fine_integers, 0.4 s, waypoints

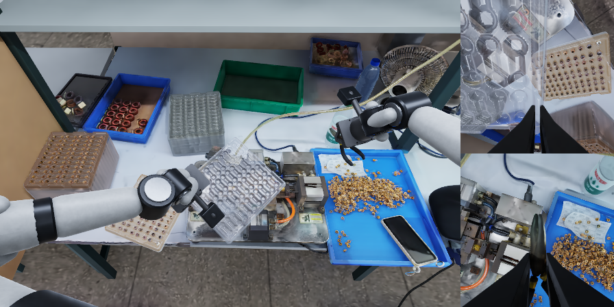R 544 -264 289, 48 17 -86, 33 -94 -1, 15. L 395 148 230, 33 14 -93, -71 68 -15, 4. Camera 19 29 877, 62 1 -78, 1 -100 0
54358,-26384,28941,-29035,-4892,-7868,1496,39485,14848,22976,-11233,25413,-50,420

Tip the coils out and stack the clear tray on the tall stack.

52298,-29490,24862,-29414,-3747,-7922,0,39109,20292,22260,-13189,25322,216,0
